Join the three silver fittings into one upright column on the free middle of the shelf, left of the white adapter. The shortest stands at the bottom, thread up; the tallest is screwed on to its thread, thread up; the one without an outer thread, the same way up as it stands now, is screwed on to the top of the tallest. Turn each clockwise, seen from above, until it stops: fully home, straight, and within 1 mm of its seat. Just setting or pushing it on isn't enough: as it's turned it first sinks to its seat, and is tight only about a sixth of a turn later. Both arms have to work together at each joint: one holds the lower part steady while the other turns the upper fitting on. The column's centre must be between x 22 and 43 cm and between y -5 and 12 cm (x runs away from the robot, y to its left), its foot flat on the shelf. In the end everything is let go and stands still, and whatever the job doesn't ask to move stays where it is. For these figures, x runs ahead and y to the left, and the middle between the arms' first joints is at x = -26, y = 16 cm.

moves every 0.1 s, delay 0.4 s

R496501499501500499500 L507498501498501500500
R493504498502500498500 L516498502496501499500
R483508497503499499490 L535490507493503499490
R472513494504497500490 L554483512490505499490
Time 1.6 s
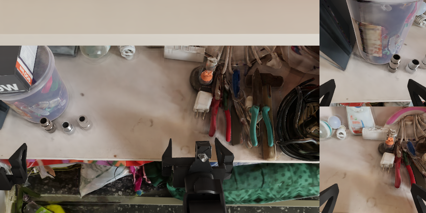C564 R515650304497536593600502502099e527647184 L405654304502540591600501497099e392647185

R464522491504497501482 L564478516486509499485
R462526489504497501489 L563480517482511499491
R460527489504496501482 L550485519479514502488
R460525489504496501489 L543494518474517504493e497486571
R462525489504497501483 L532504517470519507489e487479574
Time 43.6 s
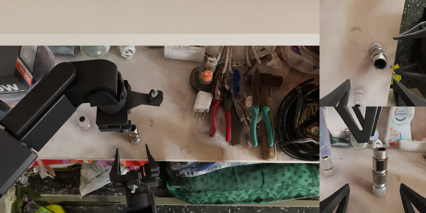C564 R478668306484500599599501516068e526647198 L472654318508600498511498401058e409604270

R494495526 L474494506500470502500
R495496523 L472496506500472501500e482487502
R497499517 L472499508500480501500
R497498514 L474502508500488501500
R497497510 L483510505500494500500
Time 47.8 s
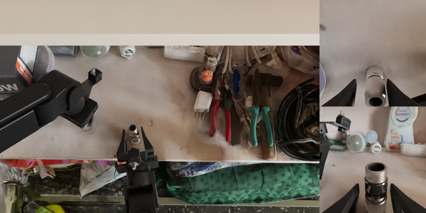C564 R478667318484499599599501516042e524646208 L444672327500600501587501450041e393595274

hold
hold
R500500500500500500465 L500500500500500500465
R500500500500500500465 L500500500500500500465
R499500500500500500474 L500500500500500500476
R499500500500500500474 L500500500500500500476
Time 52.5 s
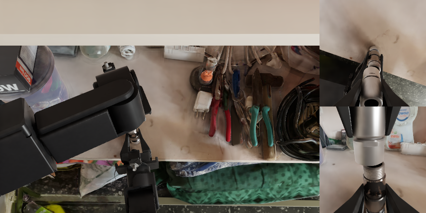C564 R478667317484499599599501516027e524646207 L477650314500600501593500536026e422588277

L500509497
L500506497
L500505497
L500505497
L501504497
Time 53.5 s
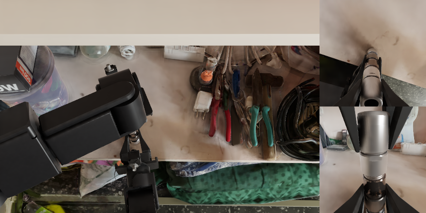C564 R478667317484499599599501516027e524646207 L478653315500600501593500536026e423590276

L500503497
L500503498
L500503498
L500503498
L500503498
L500503498
L500503498
L500503498499504500490
L500503498499508500490
L499503499500514501490
L499502498501519501490
L499502498501525501490
L500502498500529501490
L499501498501531502490
L498501499501531501490
L498500498501532501490
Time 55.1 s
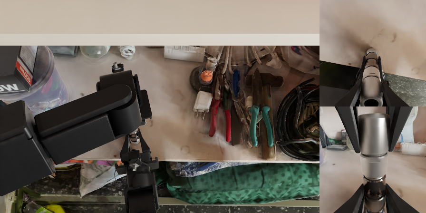C564 R478667317484499599599501516027e524646207 L478654315501600501599499517026e421588277

L498500499501532501490e492481506
L498500498501532502490e495481506
L498500499502532502490
L499501498501531501490
L498501499501531501490
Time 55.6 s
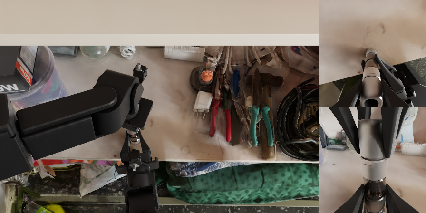C564 R478667317484499599599501516027e524646207 L479654315501600500593499463026e415583279

L498501499501531502490
L498501499500530502490
L498502499500530502490
L498502500501531502490
L499502499501531502490
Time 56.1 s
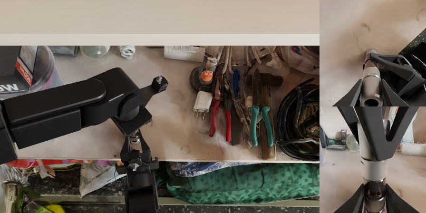C564 R478667317484499599599501516027e524646207 L479654315501600501558500419026e413577281

L498503498501531502490
L498502499501532502490
L497502499501532503490
L497502499501531503490
L497502499501531503490e518495498
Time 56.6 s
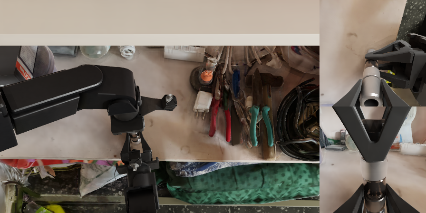C564 R479667318485499599599500515027e524646207 L479654315503600500507500400026e417572282

L496502499500530503490e517496498
L498502498499529502490
L497502498499529502490
L497502497500530503490
L496502497501528503490
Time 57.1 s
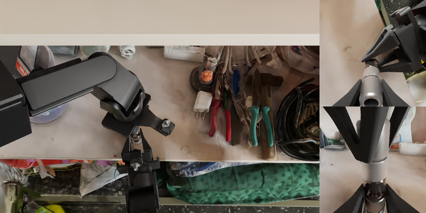C564 R479667318485499599599501515027e525646207 L480654314502600501450502413026e425567281

L495502495501526503490
L494502496501521503490
L494502496502516504490e497499501
L495501496501509504490e495503501
L499501495
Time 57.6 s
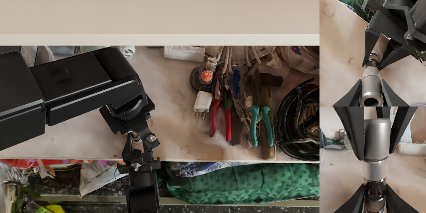C564 R480668318485499599599500515026e525646207 L480655315504600499415503447026e433562280

L497501497
L497501497
L497501498
L497501498
L498501498
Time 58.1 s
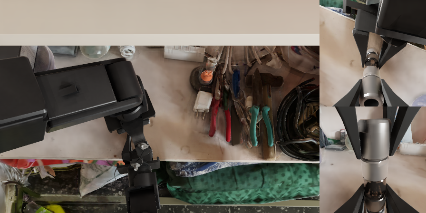C564 R479668318485499599599500515026e525646207 L480655315500600502407501464025e433561280

L498501498
L498501497
L498501498
L498501498
L498501498
L498501498
L498501498
L498501498
L498501498
R500499500500500500540 L498501498500500500540
R500499500500500500540 L498501498500500500540
R501500500500500500540 L499500498499500500540
R506501501500501500521 L501494505501500500522
R507501501500501499507 L502492508503500500507
R506501501 L501493507
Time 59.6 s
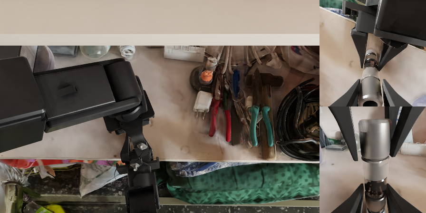C564 R478668317484499599599501516040e525646207 L479656314500600500407500464040e433561280

R504500501 L501495504
R504501501 L501498502
R504500501
R504500498 L501499499500499500500
R504499496 L502498497500497500500
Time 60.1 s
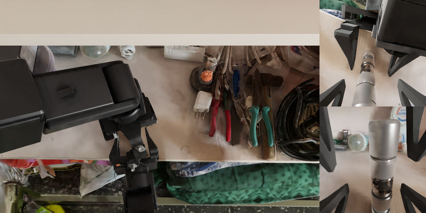C564 R477667317483499599599501517070e524646207 L478656313500600500407500464072e432562280

R504499487 L505498492500493499500
R504499479 L508497488500489499500
R505499469 L508497481498483498500
R505496464 L508499476497478498500
R505493463 L507497479497476497500
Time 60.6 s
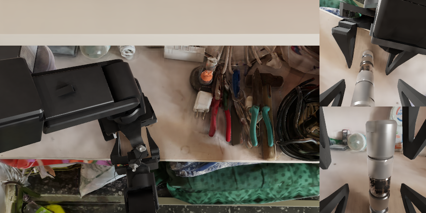C564 R478667317484499599599501516070e525646206 L478655313499600502408499460072e431562281

R504491465 L506495484498477498500
R501492475 L500496492500483499500
R499494482 L499499491500491500500
R497495492 L499502492499497500500
R497497495 L499504495
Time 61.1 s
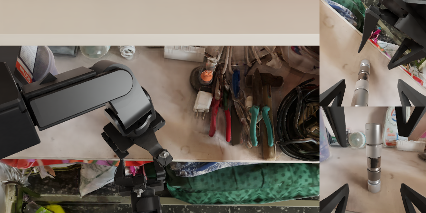C564 R482667302485500599599500515070e529647194 L483651305499600501428500431072e423571281

R497499497 L498505497
R497500497 L498505497
R497500497 L497505497
R498501497 L497505497
R499501498 L498504497
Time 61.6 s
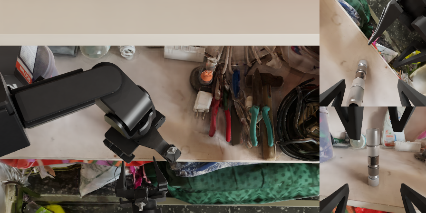C564 R483665297485499599599501515070e531647188 L484648303501600500438501422072e419572282

L498504498
L498502500
hold
hold
hold
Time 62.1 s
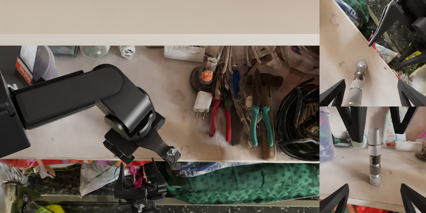C564 R482665297484499599599501516070e531647188 L484649302501600500438500422072e419572282

hold
hold
hold
hold
hold
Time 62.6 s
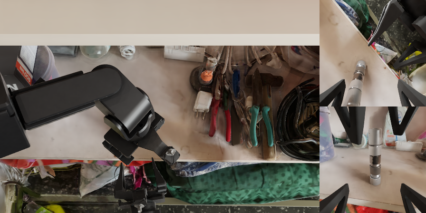C564 R482665297484499599599501516070e531647188 L483650302501600500438500422072e419573282

hold
hold
hold
hold
hold
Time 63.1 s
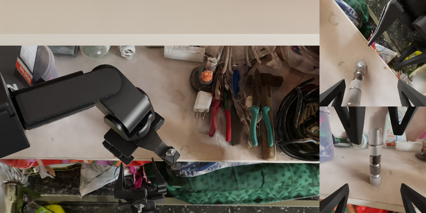C564 R482665297484499599599501516070e531646188 L483650302501600500438500422072e419573282

hold
hold
hold
hold
hold
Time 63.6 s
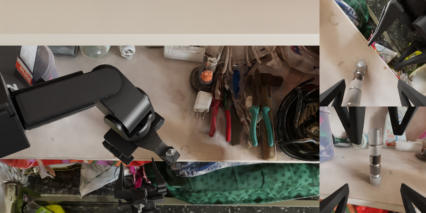C564 R482665297484499599599501516070e531646188 L483650302501600500438500422072e419573282

done
